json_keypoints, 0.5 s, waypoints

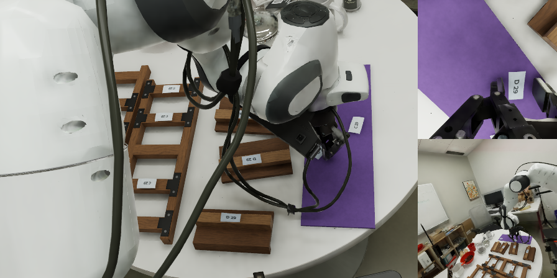R 470 -281 19, -1 1 -100, 84 54 0, 40. Camera -84 -175 853, 61 10 -79, -15 -96 -23
{"arm": {"points": [471.5, -282.1, 138.5, 444.9, -297.2, 18.7, 495.6, -265.0, 18.4]}}

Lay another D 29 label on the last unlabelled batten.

{"arm": {"points": [469.1, -281.3, 137.0, 443.5, -297.8, 17.1, 493.7, -264.3, 17.0]}}
